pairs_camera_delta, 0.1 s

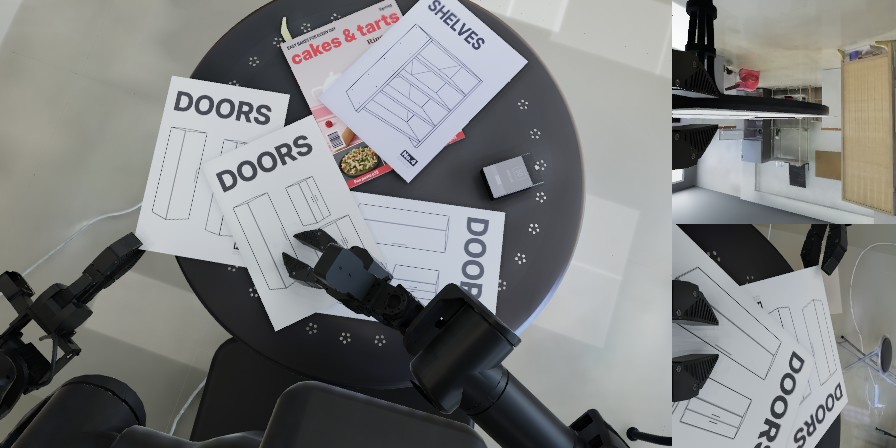R -60 41 1037, -64 -27 72, 53 -84 15, 28. L -324 34 1059, 71 -68 17, 3 -22 -98, 27. Camera 1048, 0 -19 -98

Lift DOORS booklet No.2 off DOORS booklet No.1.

R: position x=-9 y=+35 z=-3 rotation rx=-1.2 ry=+0.2 rz=-0.6 grip=-1 | L: grip=+2
